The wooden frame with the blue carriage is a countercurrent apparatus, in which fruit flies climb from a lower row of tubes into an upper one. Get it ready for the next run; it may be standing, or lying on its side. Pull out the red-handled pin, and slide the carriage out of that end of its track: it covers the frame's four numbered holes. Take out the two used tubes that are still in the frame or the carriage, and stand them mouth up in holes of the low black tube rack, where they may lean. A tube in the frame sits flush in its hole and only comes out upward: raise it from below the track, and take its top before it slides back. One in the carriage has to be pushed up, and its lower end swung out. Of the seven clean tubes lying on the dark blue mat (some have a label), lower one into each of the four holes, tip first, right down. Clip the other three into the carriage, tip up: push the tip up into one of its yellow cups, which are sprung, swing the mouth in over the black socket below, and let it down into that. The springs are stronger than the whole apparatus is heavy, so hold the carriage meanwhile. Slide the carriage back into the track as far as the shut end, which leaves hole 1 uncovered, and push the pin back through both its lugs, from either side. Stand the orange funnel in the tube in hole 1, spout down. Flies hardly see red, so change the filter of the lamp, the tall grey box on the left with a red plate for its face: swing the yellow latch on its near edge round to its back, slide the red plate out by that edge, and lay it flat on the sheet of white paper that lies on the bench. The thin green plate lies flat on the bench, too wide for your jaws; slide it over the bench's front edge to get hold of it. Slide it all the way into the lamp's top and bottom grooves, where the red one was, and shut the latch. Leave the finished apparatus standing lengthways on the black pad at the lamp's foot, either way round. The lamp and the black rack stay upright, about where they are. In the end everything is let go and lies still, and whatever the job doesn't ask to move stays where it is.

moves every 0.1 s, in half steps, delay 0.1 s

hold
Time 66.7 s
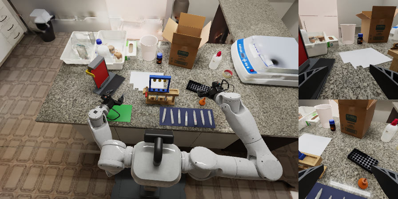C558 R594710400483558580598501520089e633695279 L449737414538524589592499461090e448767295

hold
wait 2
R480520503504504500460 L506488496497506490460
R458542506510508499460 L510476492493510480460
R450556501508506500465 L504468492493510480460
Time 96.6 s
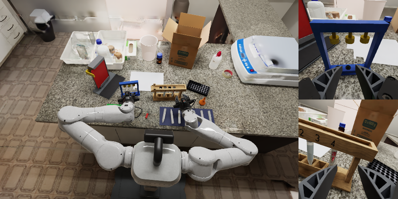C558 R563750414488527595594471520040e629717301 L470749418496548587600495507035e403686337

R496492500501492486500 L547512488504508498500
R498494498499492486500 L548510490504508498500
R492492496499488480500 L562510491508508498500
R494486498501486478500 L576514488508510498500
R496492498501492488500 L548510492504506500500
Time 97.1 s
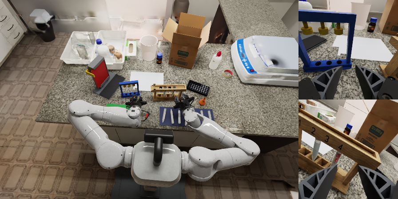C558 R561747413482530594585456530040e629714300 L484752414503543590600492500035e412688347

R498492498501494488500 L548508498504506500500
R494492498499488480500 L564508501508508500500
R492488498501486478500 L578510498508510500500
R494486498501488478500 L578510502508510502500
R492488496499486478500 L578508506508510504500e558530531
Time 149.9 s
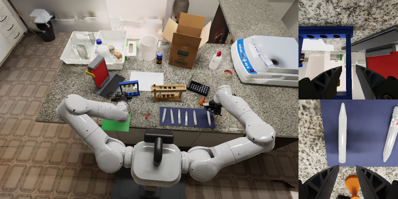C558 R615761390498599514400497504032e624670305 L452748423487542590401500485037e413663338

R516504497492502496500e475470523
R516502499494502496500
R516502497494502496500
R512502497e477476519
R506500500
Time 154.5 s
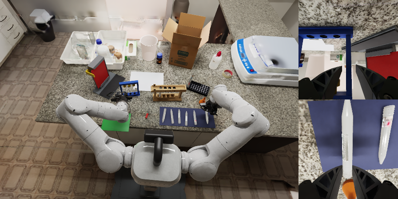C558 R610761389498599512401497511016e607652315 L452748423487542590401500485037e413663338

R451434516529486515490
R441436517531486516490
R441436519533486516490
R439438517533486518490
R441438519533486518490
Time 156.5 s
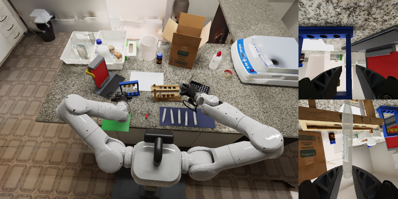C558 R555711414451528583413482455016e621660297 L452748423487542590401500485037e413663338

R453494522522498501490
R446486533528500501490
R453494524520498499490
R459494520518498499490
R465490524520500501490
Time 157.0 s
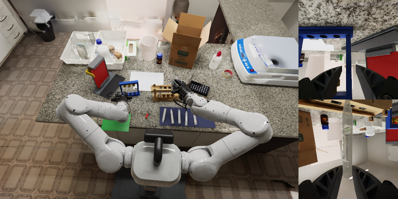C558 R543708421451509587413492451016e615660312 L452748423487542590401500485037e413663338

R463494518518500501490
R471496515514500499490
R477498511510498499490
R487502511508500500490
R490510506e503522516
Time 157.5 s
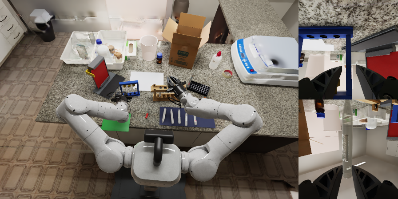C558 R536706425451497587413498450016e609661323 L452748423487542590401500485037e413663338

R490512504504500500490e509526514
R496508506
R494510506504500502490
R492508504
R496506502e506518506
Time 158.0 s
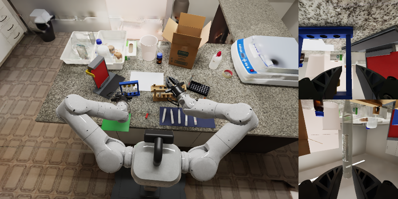C558 R534709426451494587413500450016e609665326 L452748423487542590401500485037e413663338

Re510514499
R502496504
R500498502
hold
hold
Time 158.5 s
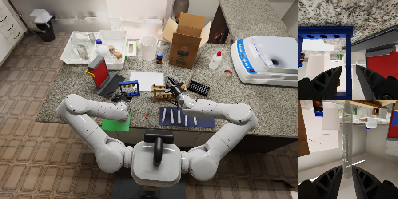C558 R534710426450493587413500450016e610667327 L452748423487542590401500485037e413663338

hold
R500510498
R500520498
R500536498
R500542500e511538513
R500552500e513550515
R506556502
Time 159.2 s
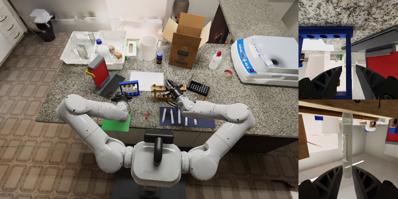C558 R534717426450493586413500450016e610671330 L452748423487542590401500485037e413663338

R502554502
R500550500
R500540500e514548505
R500524500e522546495
R504518502
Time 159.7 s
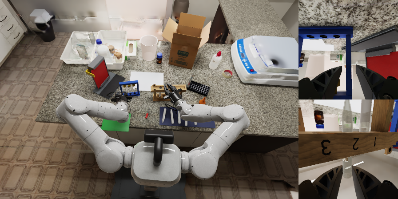C558 R534729426450494586413500450016e611681333 L452748423487542590401500485037e413663338

R502516502
R500520500
R500518500e512534495
R500518500e516538493
R504514502
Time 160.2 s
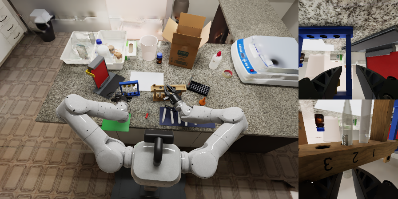C558 R534733426450493587413500450016e613687333 L452748423487542590401500485037e413663338

R500514500
R500510500
R498506500e506516496
Re506516496
hold
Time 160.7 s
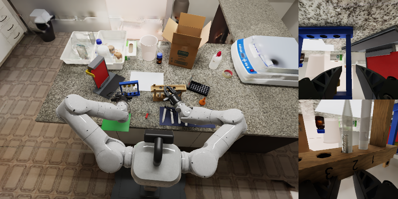C558 R534735426450493587413500450016e614691333 L452748423487542590401500485037e413663338

hold
hold
R502502500500500500518
R502500500500500500518
R502502500500502500514
R502502502
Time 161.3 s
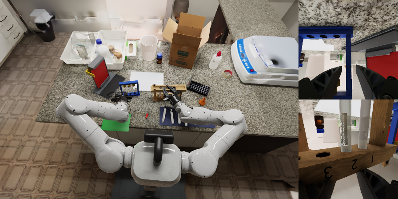C558 R534735426450493586413500450031e614691332 L452748423487542590401500485037e413663338

hold
hold
hold
R515500473
R527496449
R531494446496502500500
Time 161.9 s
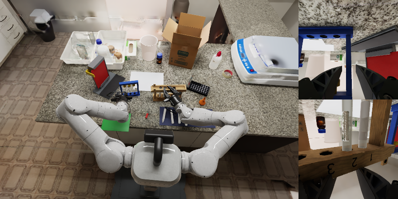C558 R536735423451493587413500451032e616691330 L452748423487542590401500485037e413663338

R526494453492502500500e539500444
R514500463484504499500e532496450
R507502474476508497500
R495502482472508497500
R493506486470510498500
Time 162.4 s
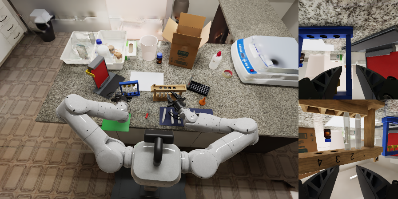C558 R541738413456510589410494456032e623689319 L452748423487542590401500485037e413663338

R491504486470510496500
R489504487470508496500
R489504489470508498500
R488504491470510498500
R488504491470510496500
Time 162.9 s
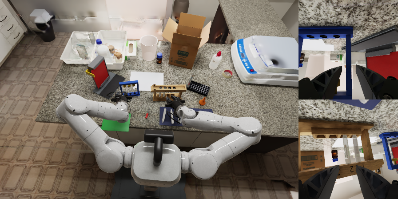C558 R541744409466541585406486470032e623683318 L452748423487542590401500485037e413663338

R487504489470508496500
R490504491470508496500
R492504494470510496500
R490504495470510496500
R490506495470508494500
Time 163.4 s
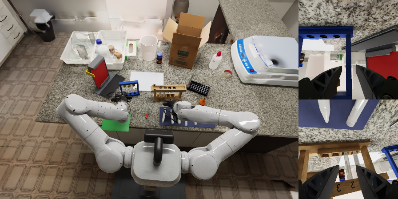C558 R539749405477568569403482485032e618677323 L452748423487542590401500485037e413663338

R492506496470510494500
R492506496470510496500
R492508496470510496500
R494508496470510496500
R492510494470510496500
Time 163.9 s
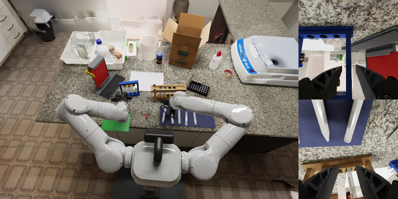C558 R538754401486588545401484500032e610672330 L452748423487542590401500485037e413663338

R494512496468512494500
R492512494468510494500
R492512496470510496500
R494512496472510495500
R496510498476508495500
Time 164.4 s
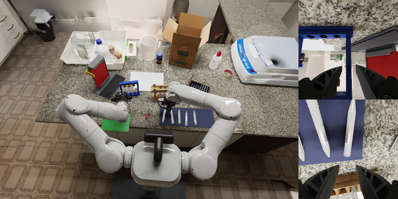C558 R537759398494599516401491514032e600671339 L452748423487542590401500485037e413663338

R494508500480508497500
R496508498482508497500
R496508496480506495500
R496508496480506495500
R498506502488506497500
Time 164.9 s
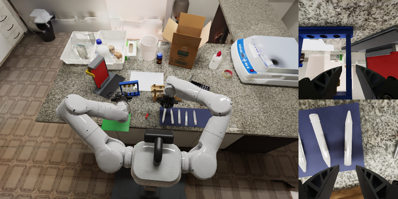C558 R536761395497600495402498521032e592673344 L452748423487542590401500485037e413663338

R500502504
hold
hold
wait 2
R500520502
R500540500
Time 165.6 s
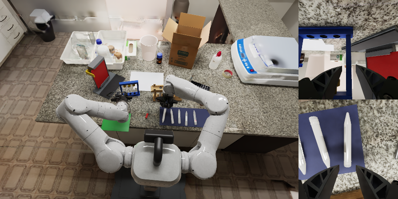C558 R536763396498600491403500523032e589674346 L452748423487542590401500485037e413663338

R500546494
R498536494
R498524496
R498516498
R498508498
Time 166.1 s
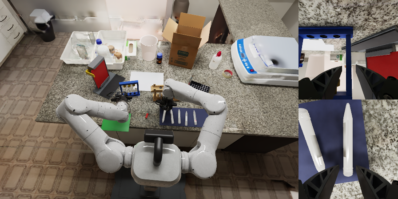C558 R536771395498600491403500523032e589678347 L452748423487542590401500485037e413663338

R498504500
R498500500502500502468
R498500500502500502468
R500500500500500500483
R500500502500500500486
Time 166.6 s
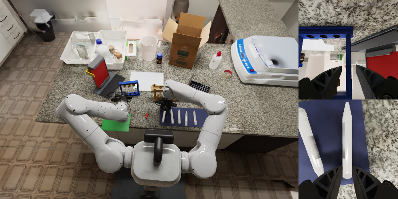C558 R536772395498600492403500523015e589678347 L452748423487542590401500485037e413663338

R500500500500500500486
R500500500500500500486
R500472496502498500490
R500442492
R498432498512496503490
R498438500518492505490e528454467
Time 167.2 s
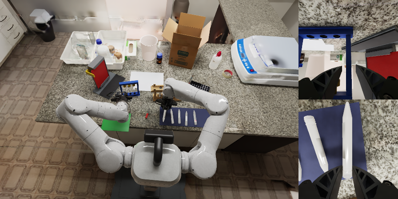C558 R536765394498600494402500522015e591675345 L452748423487542590401500485037e413663338

R500444500524488507490e538458460
R504446506532486508490
R502448504533484510490
R500446504533484510490
R500448504534486508490
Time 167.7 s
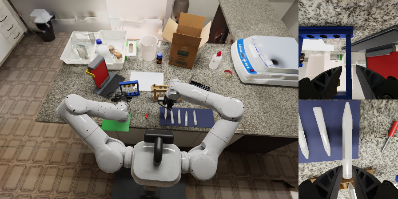C558 R536751396490598519401489508015e602667335 L452748423487542590401500485037e413663338

R500448502534486508490
R498448502533484510490
R500448504533484510490
R502450506535486510490
R502450508535486510490
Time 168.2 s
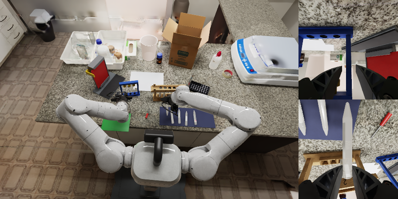C558 R536737398478586547402481489015e614668323 L452748423487542590401500485037e413663338

R503452514534486508490
R505452520534488508490
R505456524534488508490
R509458528534490506490
R512464531534492506490
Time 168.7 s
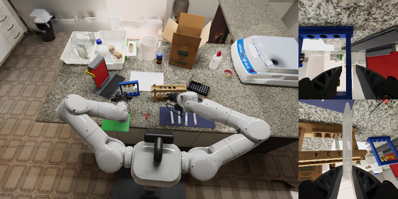C558 R537724404466564569406482470015e623675313 L452748423487542590401500485037e413663338

R512464535534492506490
R512468541534492506490
R514468547534492506490
R518470549534494504490
R519470551534494504490
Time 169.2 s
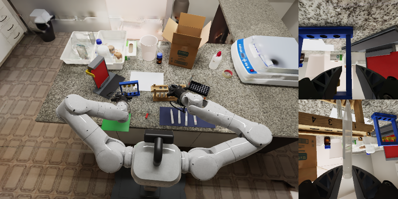C558 R539713414456536583410490457015e626681309 L452748423487542590401500485037e413663338

R517472551534494506490
R519472553534496506490
R512494533520496503490
R507514516506498500490
R502516508504500500490
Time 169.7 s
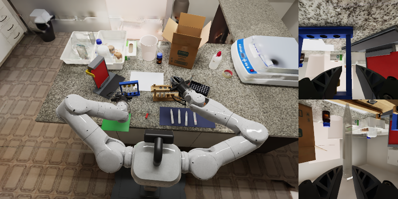C558 R542707425451511587413499451015e626684312 L452748423487542590401500485037e413663338

R502514508
R502516506504500500490
R502508504
R502506502
hold
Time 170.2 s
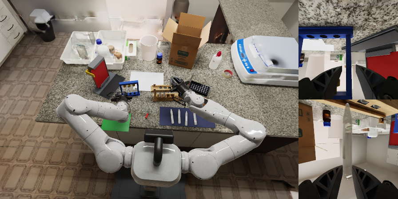C558 R543710426451508587413500451015e626685314 L452748423487542590401500485037e413663338

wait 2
R500510500
R500522500
R500538500
R502542500
R502554500
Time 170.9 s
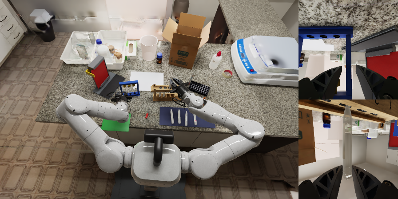C558 R542715426451508587413500450015e625686315 L452748423487542590401500485037e413663338

R502560502
R500562500
R500552500
R502544500
R502526502
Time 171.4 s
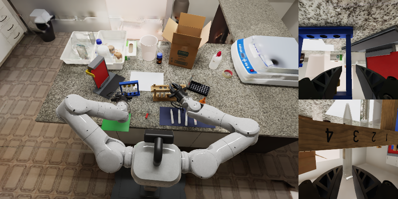C558 R542728426451508587413500450015e624689319 L452748423487542590401500485037e413663338

R502520502
R500518502
R500522500
R500520500
R502518500
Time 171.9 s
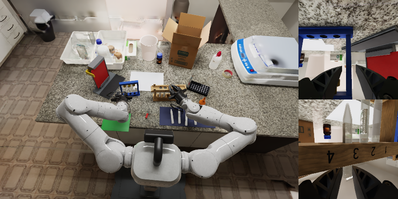C558 R542733426451508587413500450015e623691320 L452748423487542590401500485037e413663338

R502516500
R502516502
R500514502
R500508500
hold
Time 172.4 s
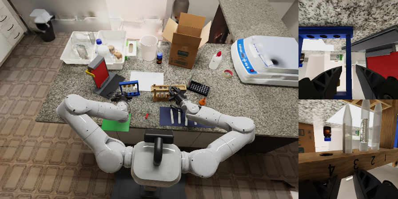C558 R543736426451508587413500451015e622692322 L452748423487542590401500485037e413663338

hold
hold
R502500500498500502518
R502500500498500502518
R500500500500500500514
R500498500
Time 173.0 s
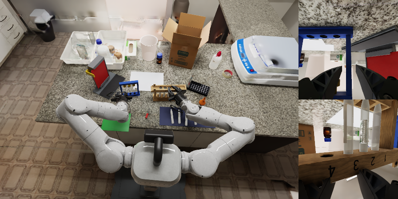C558 R543737426451509587413500451031e623692321 L452748423487542590401500485037e413663338

hold
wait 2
R513492477
R526484453
R535490444496502500500
R537494444492504498500
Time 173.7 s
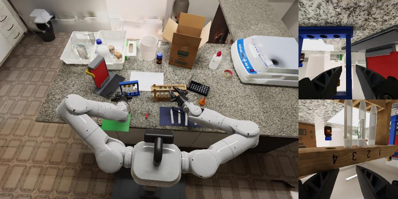C558 R546735420451509587413500451032e626692314 L452748423487542590401500485037e413663338

R537502446484508497500
R537510448478510497500
R538516450474512495500
R540522452470512494500
R538520454468512494500
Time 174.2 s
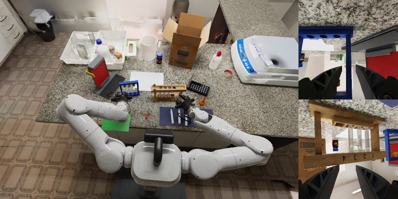C558 R556739407458529586409495458032e632694295 L452748423487542590401500485037e413663338

R538520454470514494500
R536516454472514493500
R538520454470514494500
R538518456470514494500
R538518456470514494500
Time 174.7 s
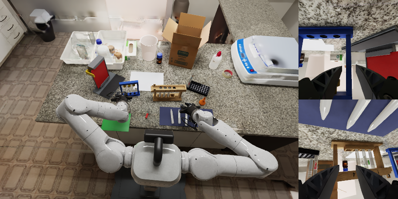C558 R566746394472558577404490472032e633699282 L452748423487542590401500485037e413663338

R536518456470514492500
R536520456470514492500
R536522456470512494500
R538522456470512494500
R540522456470514492500
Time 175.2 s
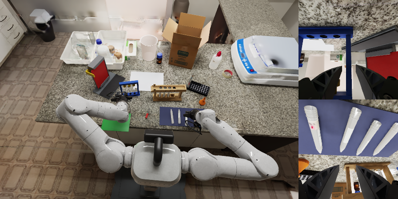C558 R575753381485580558401491487032e633701279 L452748423487542590401500485037e413663338

R540522456468514492500
R523510477482506495500
R521508485486506495500
R525516473480508493500
R525514475482508493500
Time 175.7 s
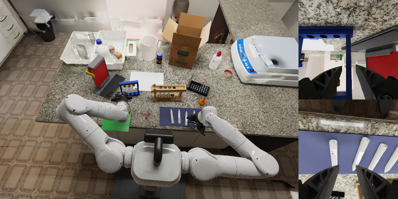C558 R583758371494592539400494498032e633699281 L452748423487542590401500485037e413663338

R513508487490504497500
R511508489492504498500
R513508485490504497500
R513508485490504497500
R511508489492504498500
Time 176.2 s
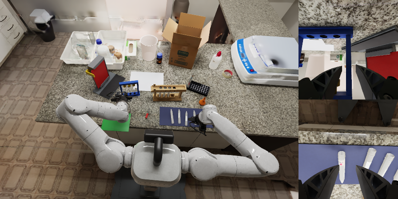C558 R587760367498596529400498503032e633698282 L452748423487542590401500485037e413663338

R511506489492504498500
R511506489492502496500
R509506490492502496500
R508506492494502498500
R506504496
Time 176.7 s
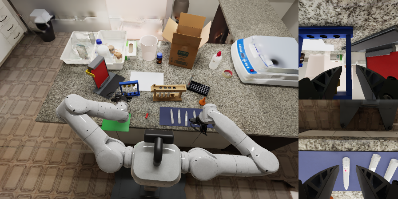C558 R589761364501598522400499506032e633698283 L452748423487542590401500485037e413663338

R504504498
R502504498
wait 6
R502520506
R503542510
R498544506
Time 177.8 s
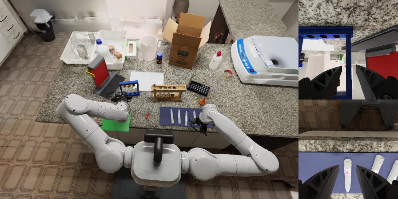C558 R590765365501598522400500506032e633698284 L452748423487542590401500485037e413663338

R498536504
R500524504
R500516502
R498506502
hold
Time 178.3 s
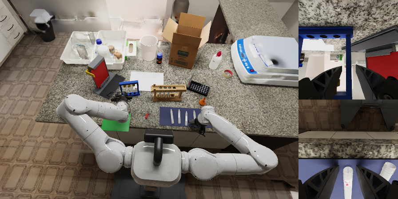C558 R590772366501598521400500506032e633697286 L452748423487542590401500485037e413663338

R498500500500500500468
R498500500500500500468
R498500500498500500482
R500500500498500500486
R500500500500500500486
